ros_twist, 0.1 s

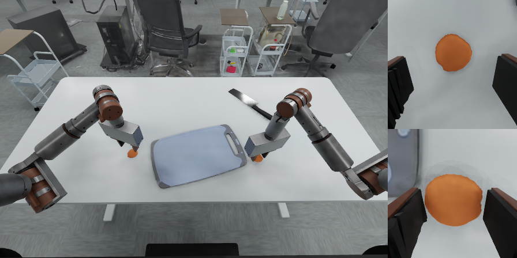R 529 -274 44, 0 1 -100, 30 -95 0, 44. L 570 264 63, 0 0 -100, -38 -93 0, 59. Base. Head 0 53. Camera 156 3 721, 60 -1 -80, -1 -100 1

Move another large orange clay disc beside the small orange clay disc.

right_twist: {linear: {x: 0.013, y: -0.129, z: -0.058}, angular: {x: -0.06, y: -0.04, z: -0.17}}
right_gripper: {position: 0.038}
left_twist: {linear: {x: 0.000, y: 0.000, z: 0.000}, angular: {x: 0.00, y: 0.00, z: 0.00}}
left_gripper: {position: 0.060}
cmd_vel: {linear: {x: 0.000, y: 0.000}, angular: {z: -0.01}}
head: {pan: 0.00, tilt: 0.00}
